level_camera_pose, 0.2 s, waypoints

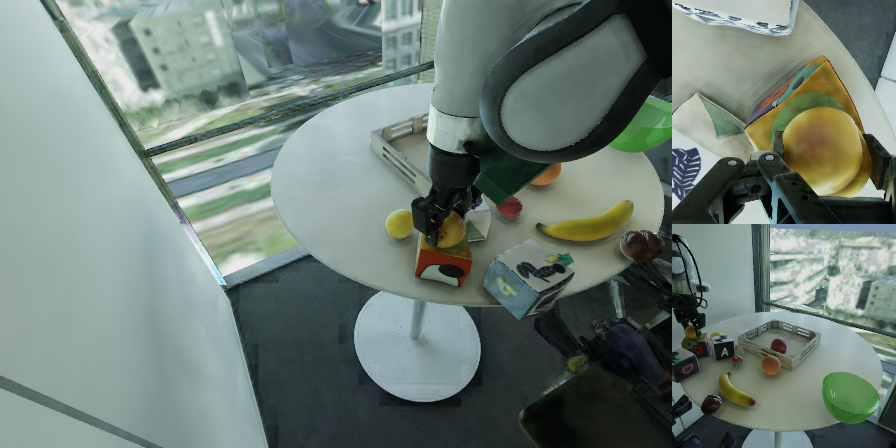R 131 396 366, -1 100 -3, -80 -3 -60, 58. Camera 496, -8 70 71, 99 12 0
R533599341499600497420497440058

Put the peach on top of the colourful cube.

R534598342500600500419500442019
